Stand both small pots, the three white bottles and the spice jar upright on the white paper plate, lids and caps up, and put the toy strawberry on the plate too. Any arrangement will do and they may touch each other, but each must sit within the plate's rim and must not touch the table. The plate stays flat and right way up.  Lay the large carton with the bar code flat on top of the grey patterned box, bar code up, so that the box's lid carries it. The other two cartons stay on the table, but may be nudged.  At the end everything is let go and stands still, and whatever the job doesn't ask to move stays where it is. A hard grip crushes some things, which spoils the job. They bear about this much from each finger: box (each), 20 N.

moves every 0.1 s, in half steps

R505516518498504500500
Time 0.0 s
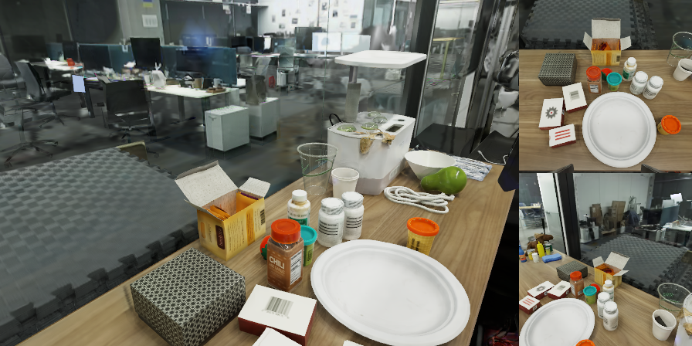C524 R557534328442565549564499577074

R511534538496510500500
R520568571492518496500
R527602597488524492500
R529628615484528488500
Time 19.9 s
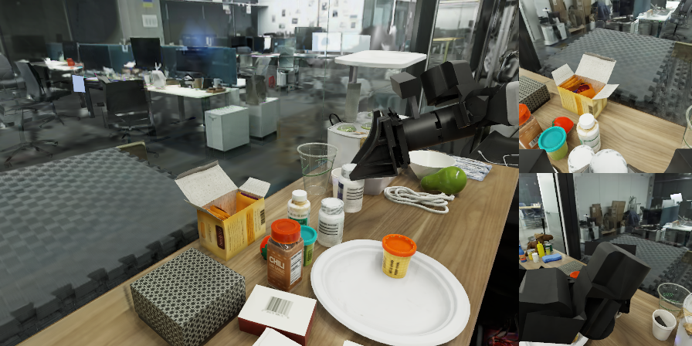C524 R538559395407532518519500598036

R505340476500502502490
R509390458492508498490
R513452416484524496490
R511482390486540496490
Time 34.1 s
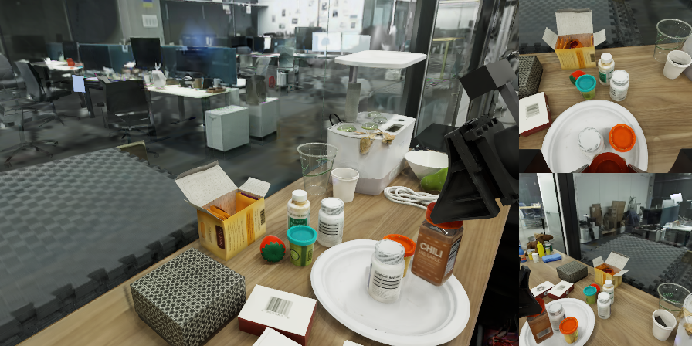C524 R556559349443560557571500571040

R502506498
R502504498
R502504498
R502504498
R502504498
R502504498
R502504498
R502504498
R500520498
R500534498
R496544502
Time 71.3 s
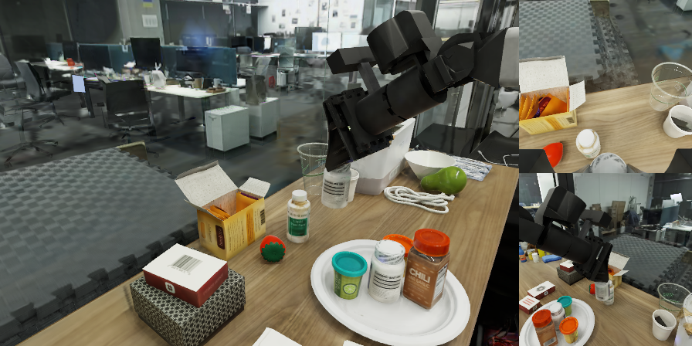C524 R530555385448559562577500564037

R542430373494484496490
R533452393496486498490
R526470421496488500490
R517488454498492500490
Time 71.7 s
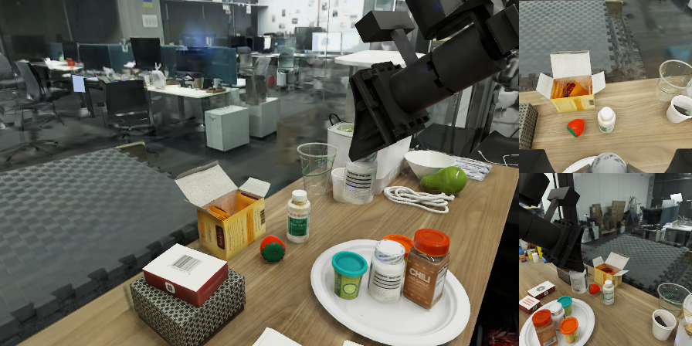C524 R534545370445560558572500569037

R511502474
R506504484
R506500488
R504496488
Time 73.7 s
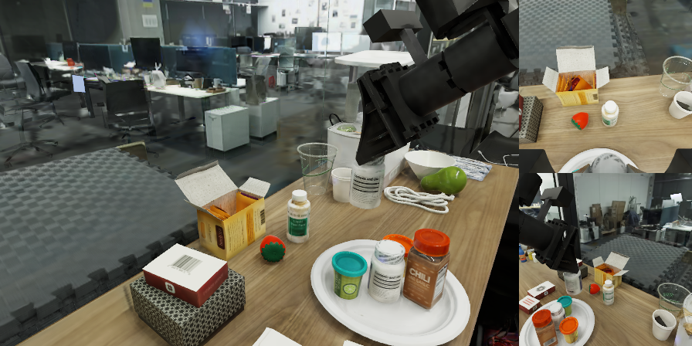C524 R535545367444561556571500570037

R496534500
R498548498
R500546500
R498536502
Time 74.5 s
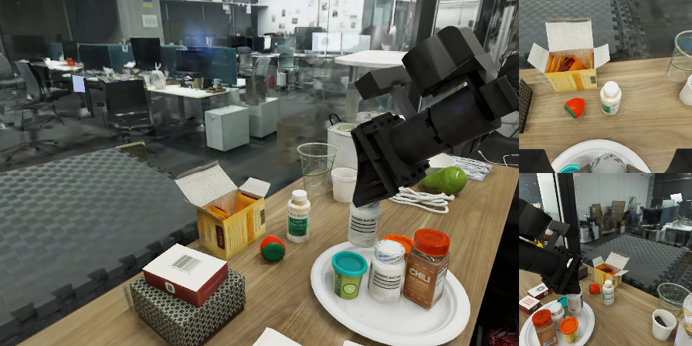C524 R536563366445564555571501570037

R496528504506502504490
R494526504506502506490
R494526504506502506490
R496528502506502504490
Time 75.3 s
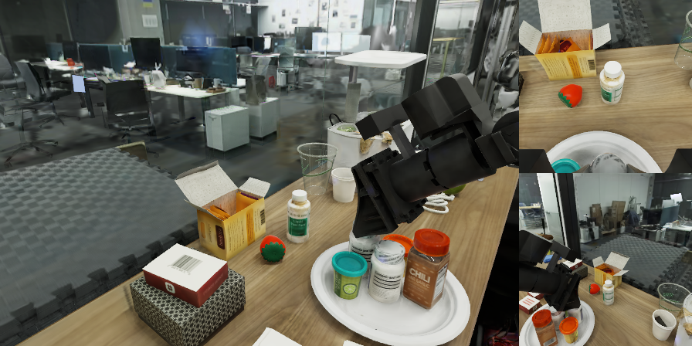C524 R536575365445563555571500571037

R498508504
R498502504
R500500504
hold
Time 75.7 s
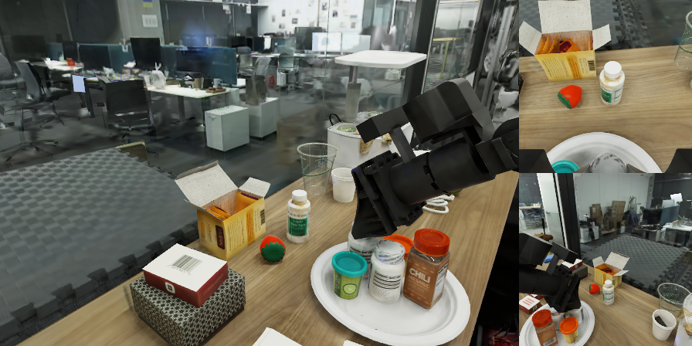C524 R536575366444561556571500571037

hold
hold
hold
R502502500500502500516
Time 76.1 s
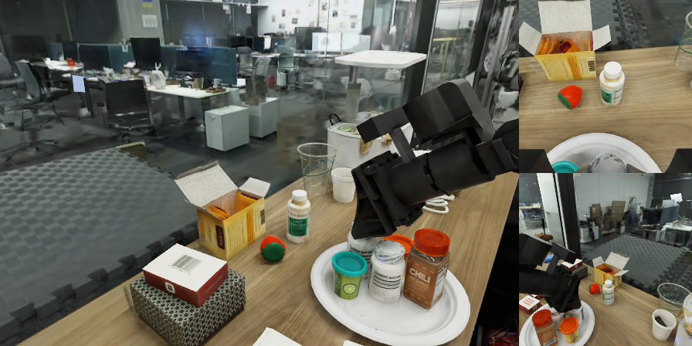C524 R536576366444561556571500571038

R502500500500502500516
R500498502500500500513
hold
hold
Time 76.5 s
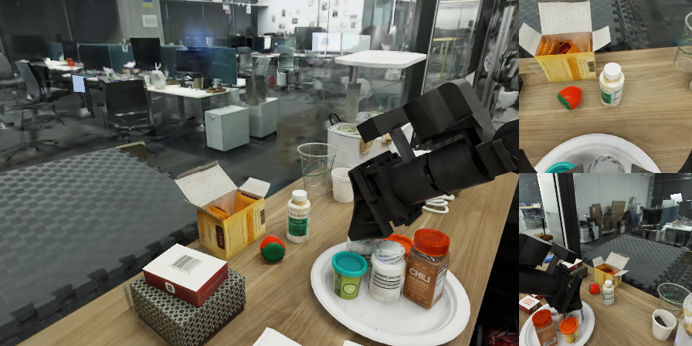C524 R536575366444561556571500571053

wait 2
R492482508500502500500
R481464517500504500500
R447460548500510500508
R414472573498516500508
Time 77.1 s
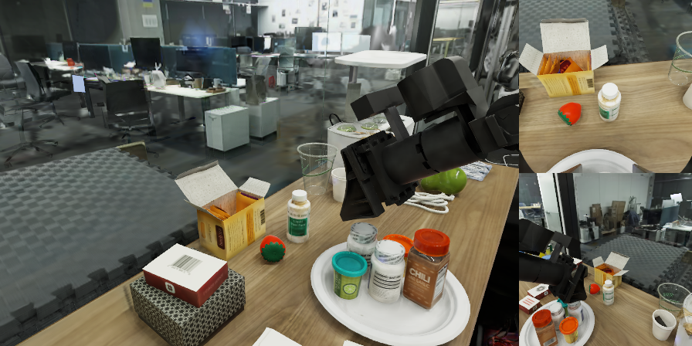C524 R531566372443556560572500569058

R386508549494522496513
R382544506486526490506
R395570469484524488509
R405576459486522490500
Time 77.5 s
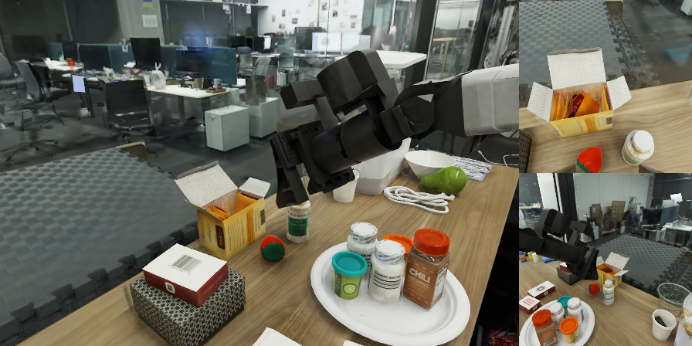C524 R508567374447556564577500564070

R449580476488520490500
R480578499490518492500
R508562516492516492500
R515540520496512494500
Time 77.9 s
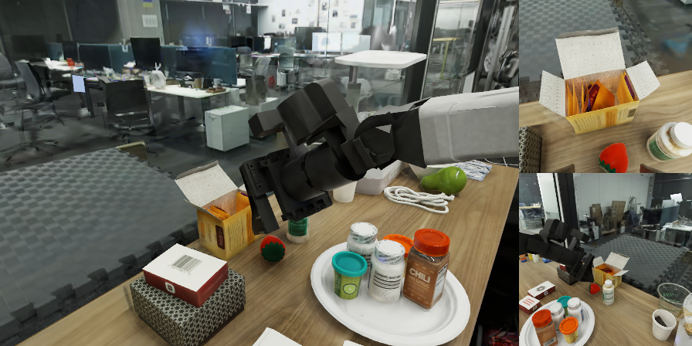C524 R502575370452560564580500560072

R510526514496508496500
R506518510498506498500
R504518508
R504520508
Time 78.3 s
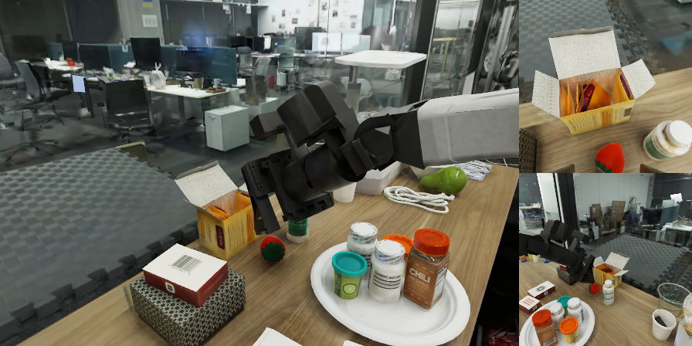C524 R503575371454560565581499558072

R504520508
R504518506
R504512504
hold
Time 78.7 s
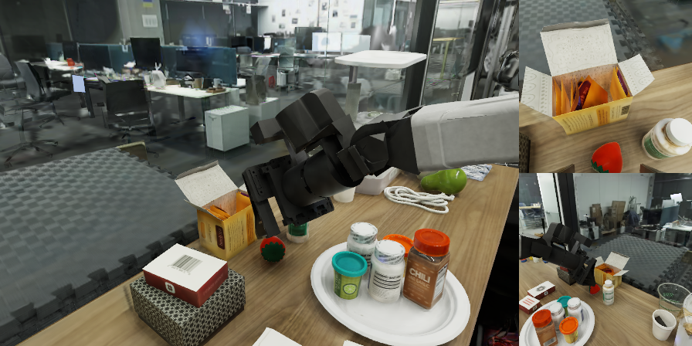C524 R503578372455561565582499557072

hold
R498496498
hold
hold
hold
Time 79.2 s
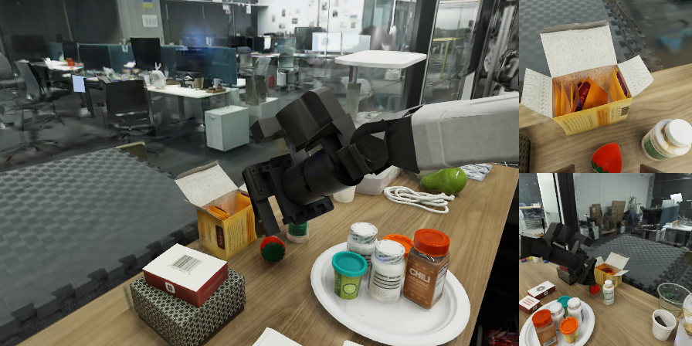C524 R503577372455561566582499557072

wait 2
R494524504
R490546508
R486566512
R484578516
R490566512
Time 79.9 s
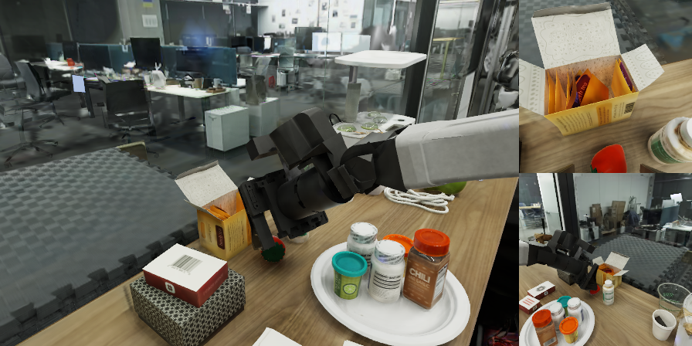C524 R501585373456562565582499557072

R494548510
R496524506
R496508508
R498506506
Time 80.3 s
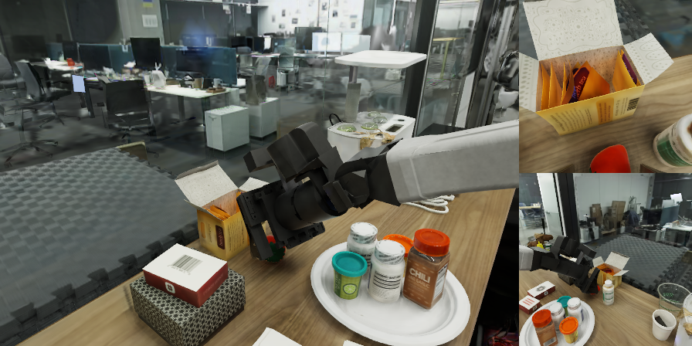C524 R501589374456561565582499557072

R500510504
R500510504
R502510502
R502510502
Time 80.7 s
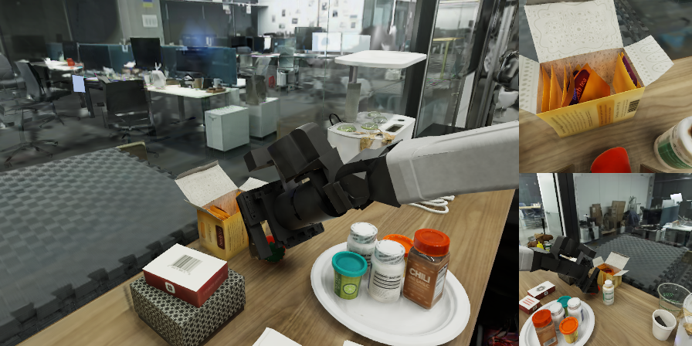C524 R501589374455561566582499557072

R502510502
R500504502
hold
hold
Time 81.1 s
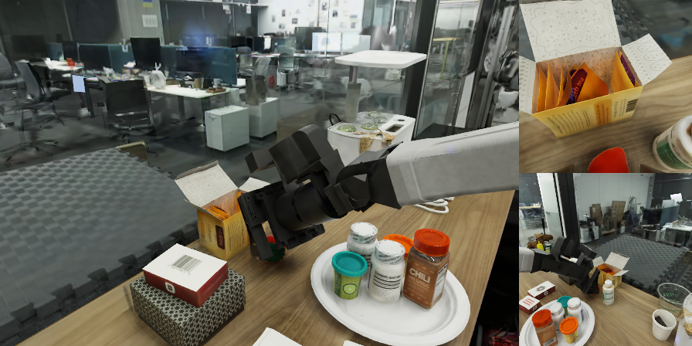C524 R501589375455560566582500557072

R500504496
R500506496
R500504496
hold
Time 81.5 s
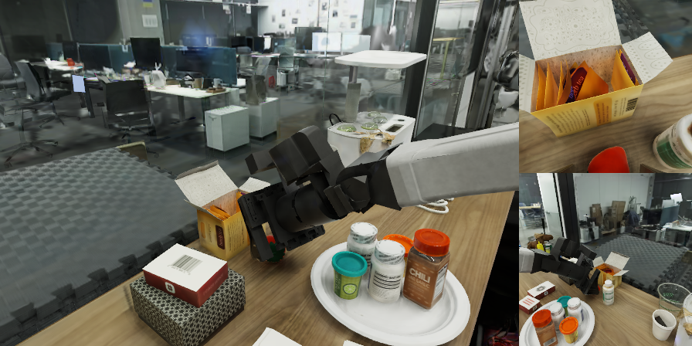C524 R501590375455561566582500557072

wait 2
R500500498498500500495
R500500498500500500495
R500500500500500500491
R500500500500500500491
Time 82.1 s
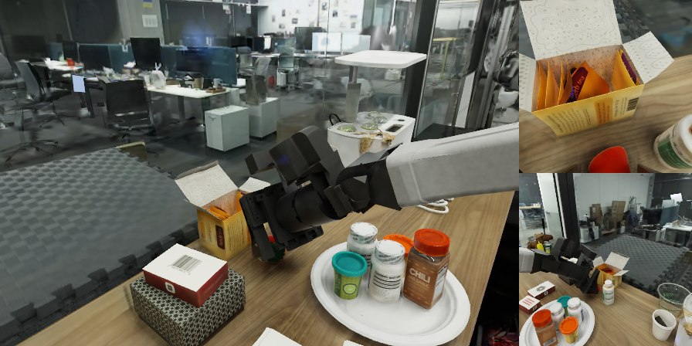C524 R501590374455561566582500557059

R500500500500500500491
R500500500500500500491
R500500500500500500491
R500500500500500500491
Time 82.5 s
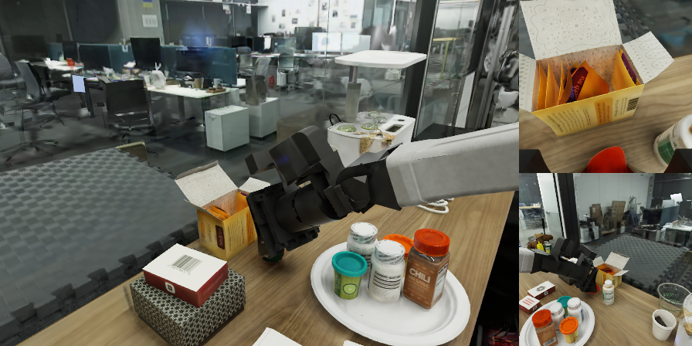C524 R501590374455561565582500557043

R500500500500500500491
R500500500500500500491
R500500500500500500491
R500500500500500500495
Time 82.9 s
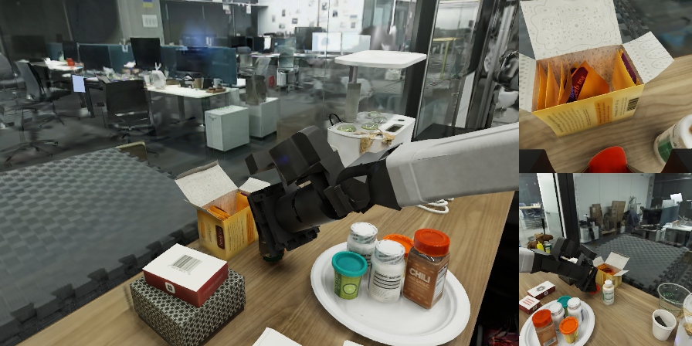C524 R501590374455561565582500557036

R500500500500500500495
R500500500500500500495
R500500500500500500505
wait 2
R500474500
R500446500
R502398498
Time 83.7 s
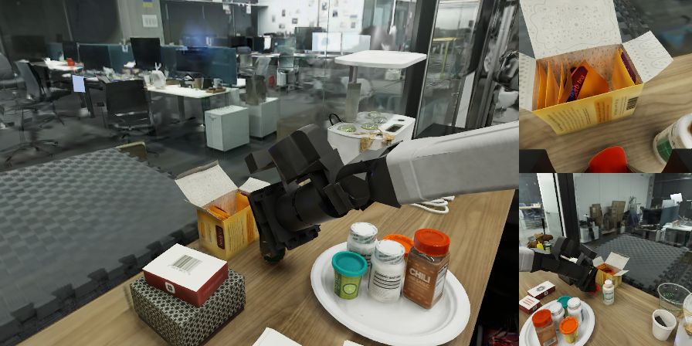C524 R501590374455562565582499557036

R500352500
R525338479502506502500
R553350454500510502500
R601394415496518494500
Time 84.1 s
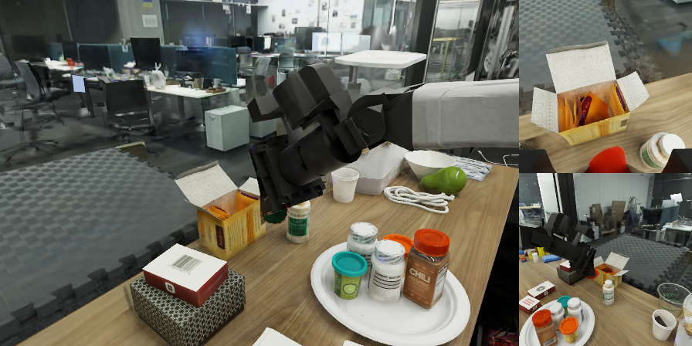C524 R502570374455559566583500556036

R627410396496528496500
R633414386502532500500
R625408388506534506500
R625410394510536510500
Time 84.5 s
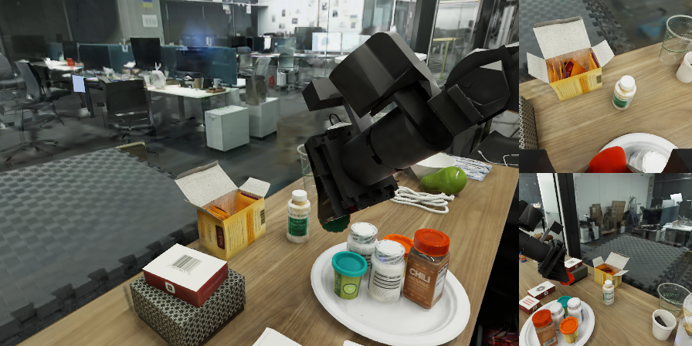C524 R524562354467565569589497546036

R627416400510538510500
R623444410508536508500
R614470419506534506500
R584528446504528504500
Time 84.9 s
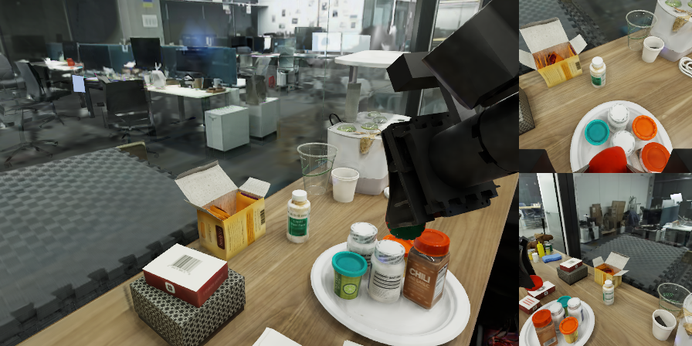C524 R541556339475562574594498533036

R557572468504522504500
R528600489504516504500
R506602502508510510500
R486562512512506516500
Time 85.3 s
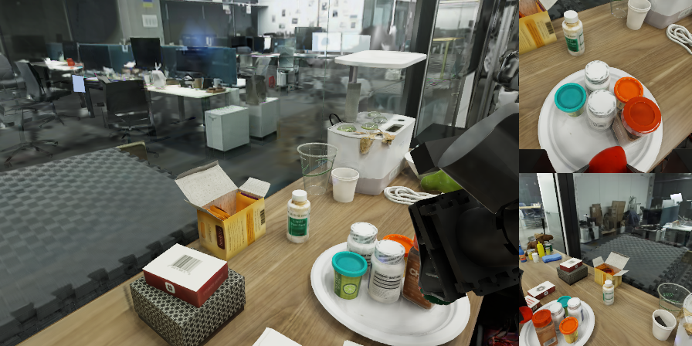C524 R550576334484566573596492528036

R473536517513504520500
R469500517513504520500
R474480515511504518500
R480474513510504514500
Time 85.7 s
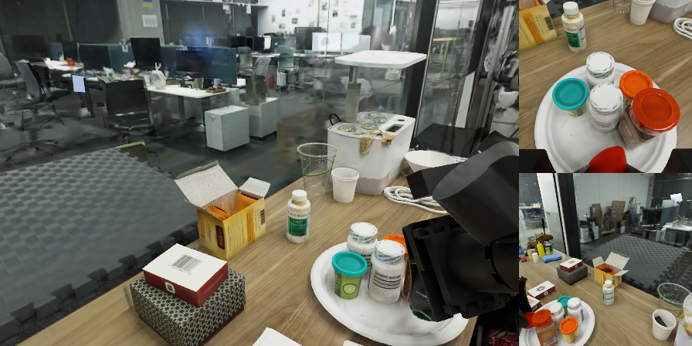C524 R548581335481564575596496527036

R488478510508504510500
R490480508508504508500
R492482506506504506500
R494484504506504506500
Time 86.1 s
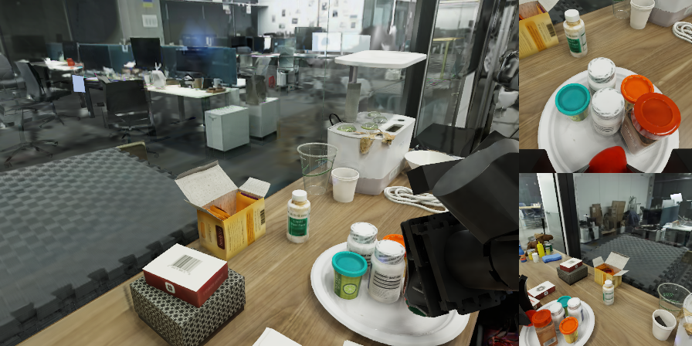C524 R547580336481562576596498526036

R496486502504502504500
R496488502
R498490502
R498490502
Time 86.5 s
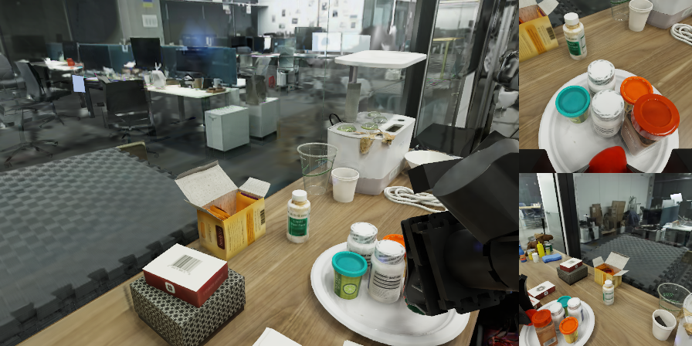C524 R547580336481561577597498525036

R498490502
R498492500
R498492500
R498492500
R498492500
R498494500
R498496500
hold
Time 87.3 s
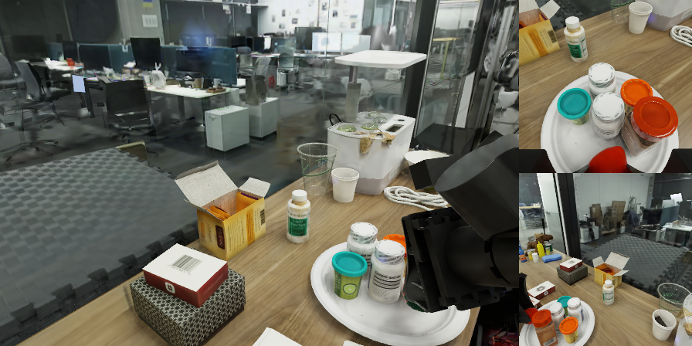C524 R547579336480560577597499525036

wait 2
R498516498
R496530496
R498544498
R506558500
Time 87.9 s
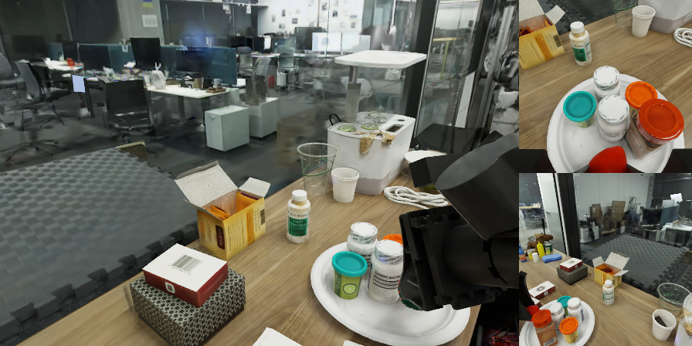C524 R545579336478559578597502526036

R514568502496502494500
R516568502496502492500
R512558500496500494500
R510552500496500494500
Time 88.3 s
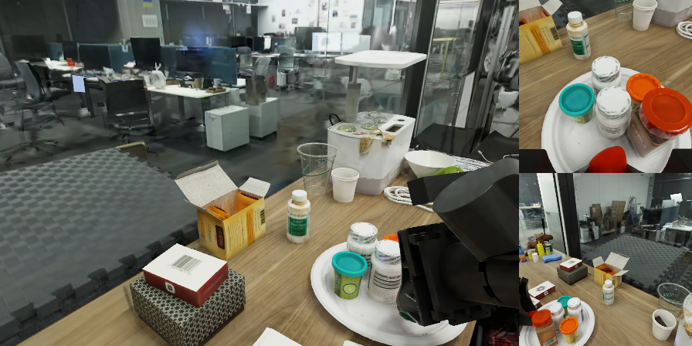C524 R545583336478559578597501526036

R510544500496500494500
R512542500496500492500
R516540498494500492500
R516540496494500490500
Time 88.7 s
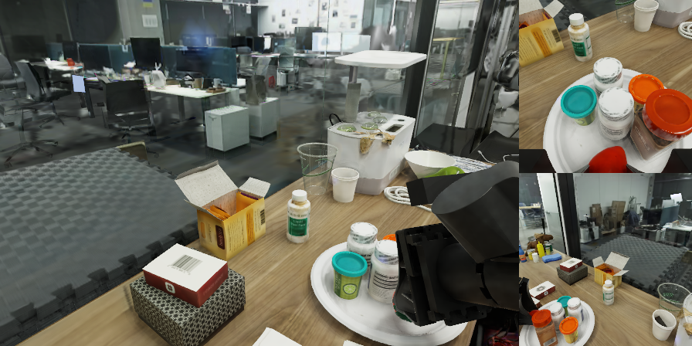C524 R544584336477558578596503526036

R518542497494500490500
R518542497494500490500
R518538497494500490500
R510522498496500494500
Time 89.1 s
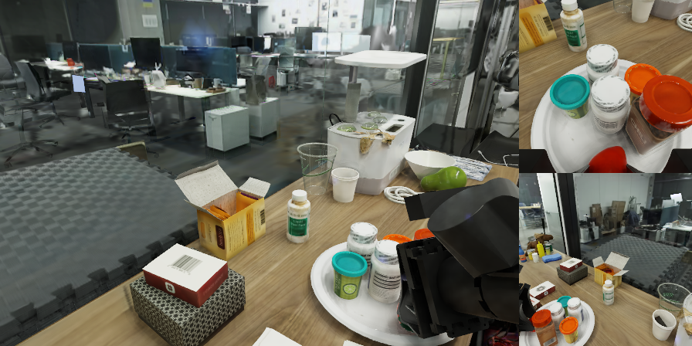C524 R546588336480560577597500525036

R502506498
hold
hold
R500502498500498500522
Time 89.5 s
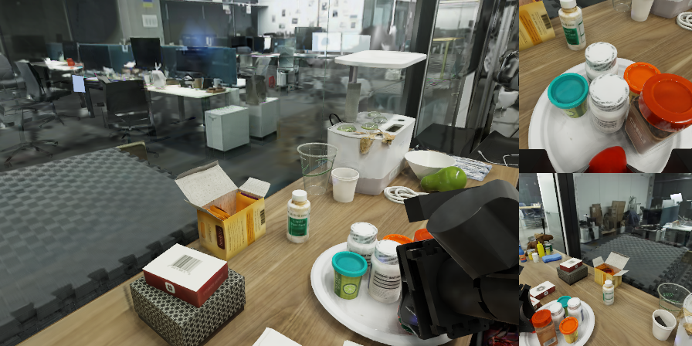C524 R547589336480560577597499525039

R500500498500498500522
R500500498500500500515
hold
R498496500
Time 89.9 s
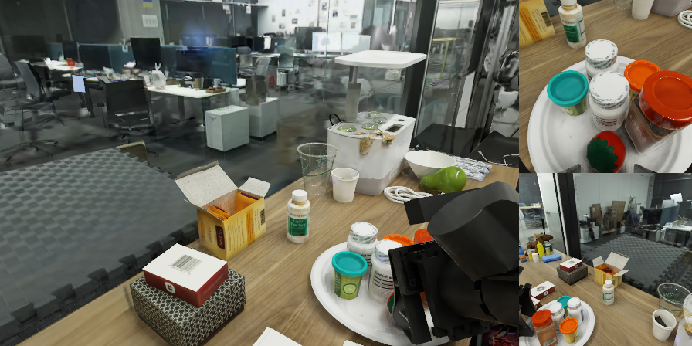C524 R547589336480561577597499526058

R498496500
R498496502
R498468500
R498442500
